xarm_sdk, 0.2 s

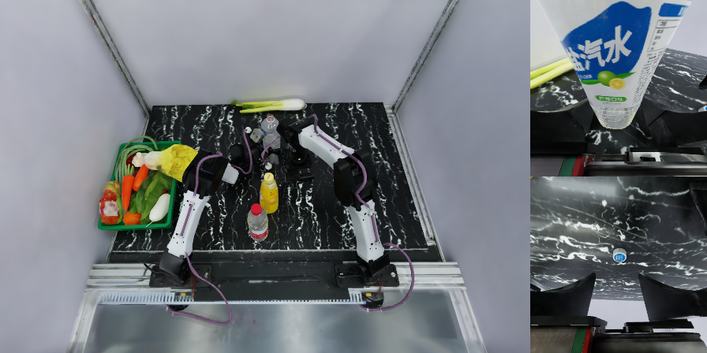R 375 -127 60, -2 -2 -100, 99 12 -2, 87. L 530 -10 38, 63 -77 8, -77 -63 3, 87. Camera -176 9 958, 51 2 -86, 0 -100 -2
right.set_servo_cartesian([374.9, -127.0, 59.7, -178.9, 0.7, 96.9])
right.set_gripper_position(844)
left.set_servo_cartesian([529.9, -9.8, 37.8, 19.6, -85.2, 109.7])
left.set_gripper_position(842)

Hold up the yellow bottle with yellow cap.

right.set_servo_cartesian([375.5, -126.7, 81.9, -180.4, -0.2, 96.9])
right.set_gripper_position(850)
left.set_servo_cartesian([509.4, 19.8, 73.1, 4.4, -83.5, 124.7])
left.set_gripper_position(845)
